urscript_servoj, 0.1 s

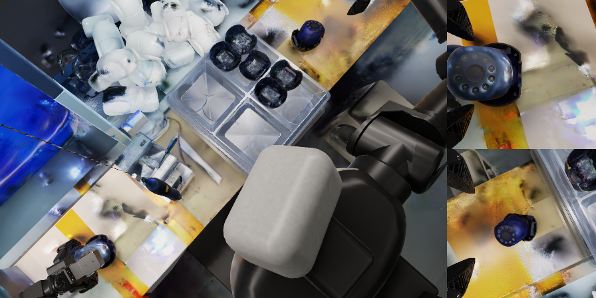R joints 22 -72 -32 -84 10 10 92, 319 -641 215, 3 8 -100, 91 -42 0, 92. L joints 3 69 -13 -93 -20 -10 -64, 368 435 50, 9 -16 -98, -95 29 -14, 92. Camera 161 48 1112, 12 -13 -98, -74 -68 0
servoj([0.3825, -1.2572, -0.5571, -1.4616, 0.1818, 0.1674, 1.6037]) # right
rq_move(0) # right
servoj([0.0529, 1.1958, -0.2316, -1.6205, -0.3531, -0.1771, -1.1191]) # left
rq_move(0) # left

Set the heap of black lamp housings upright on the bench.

servoj([0.0527, 1.1955, -0.2319, -1.6195, -0.3538, -0.1776, -1.1191]) # left
rq_move(8) # left
